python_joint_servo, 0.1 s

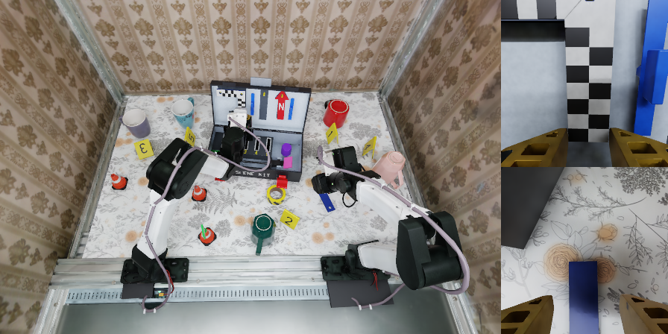R joints 9 71 33 -22 -4 -6, 277 -240 55, 47 15 -87, 31 -95 0, 43. L joints -39 128 66 58 -29 -3, 512 40 121, 99 -12 -7, -11 -99 3, 25. Camera -159 8 901, 51 0 -86, -1 -100 -1
right.servo_j([0.150, 1.241, 0.573, -0.377, -0.065, -0.104])
right.gripper.move(0.043)
left.servo_j([-0.672, 2.234, 1.152, 1.018, -0.499, -0.050])
left.gripper.move(0.025)

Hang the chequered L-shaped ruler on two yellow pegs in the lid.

right.servo_j([0.167, 1.323, 0.526, -0.233, -0.058, -0.095])
right.gripper.move(0.044)
left.gripper.move(0.015)
